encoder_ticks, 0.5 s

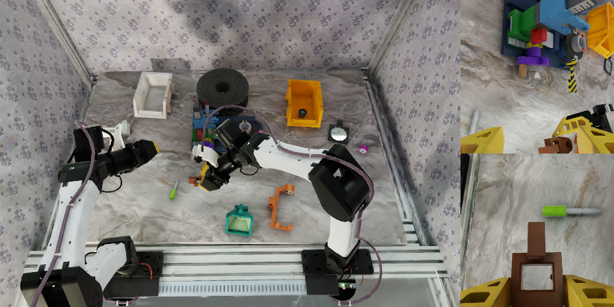R joints 47 107 72 -23 -40 -22, 223 86 108, -19 73 -65, 95 -4 -32, 30. L joints 5 56 46 -40 39 -24, 267 229 200, 57 -56 -60, 3 -71 70, 43. Camera -161 -6 947, 49 1 -87, -1 -100 -1
2578,3261,2865,1782,1588,1796,30,2107,2689,2574,1598,2494,1774,43

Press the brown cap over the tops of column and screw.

2504,3206,2886,1751,1511,1808,16,2036,2688,2525,1670,2626,1500,42
